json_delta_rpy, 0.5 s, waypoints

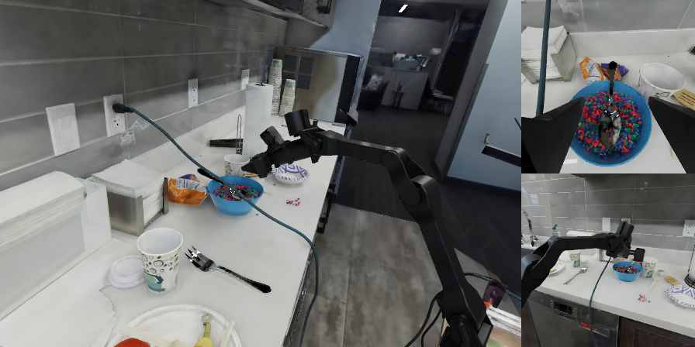R 628 -56 154, 85 19 -49, 22 -98 0, 76. Camera 136 644 511, 50 -77 -41, -81 -58 11

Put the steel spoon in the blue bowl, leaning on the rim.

{"arm": {"position": {"x": -5.2, "y": -1.7, "z": 5.4}, "rotation": {"roll": -0.1, "pitch": 0.0, "yaw": 0.3}, "grip": 0.87}}
